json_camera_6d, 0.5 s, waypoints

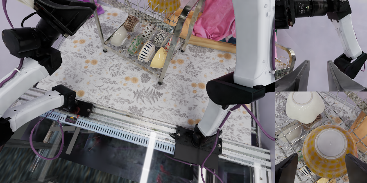R 98 -343 406, -31 -64 70, 94 -31 14, 61. L -121 -204 356, 76 -36 -54, -12 75 -65, 23. Camera 705, 0 -41 -91
{"right": {"position": [0.098, -0.343, 0.406], "rotation": [-0.129, -0.700, -0.702, 0.941, -0.311, 0.137], "gripper": 0.061}, "left": {"position": [-0.121, -0.204, 0.356], "rotation": [-0.639, -0.560, -0.528, -0.117, 0.749, -0.653], "gripper": 0.023}}

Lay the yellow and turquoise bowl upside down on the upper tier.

{"done": true}
